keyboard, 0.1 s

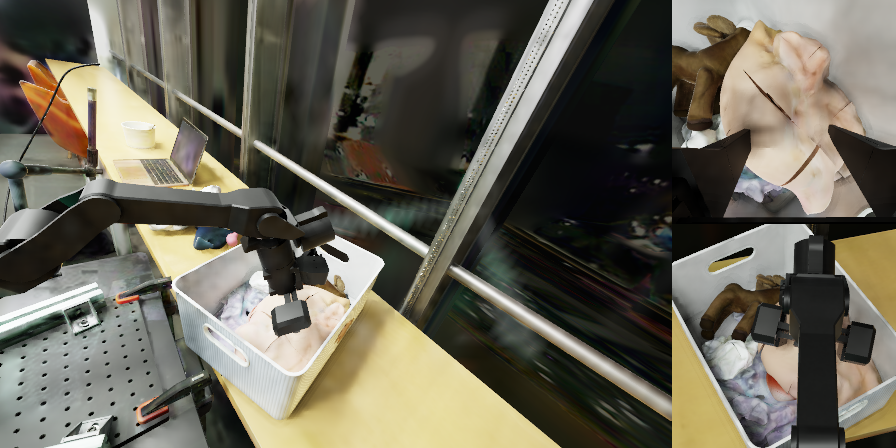R 7 436 390, 31 94 10, 28 1 -96, 85. Camera 545, 11 48 87, 98 -22 0

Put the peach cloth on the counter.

> f9 j1 x1
